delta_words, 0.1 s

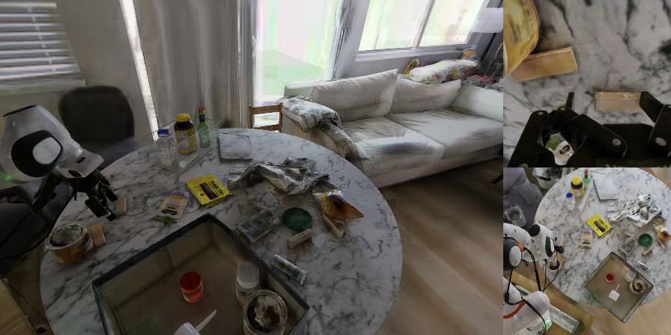R -413 540 543, 27 96 8, -39 4 92, 88. Camera 556, 1 57 82, 100 -1 0

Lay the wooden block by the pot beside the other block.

R right 6 up 31 near 23 tipnear 5 ccw 4 tipleft 15
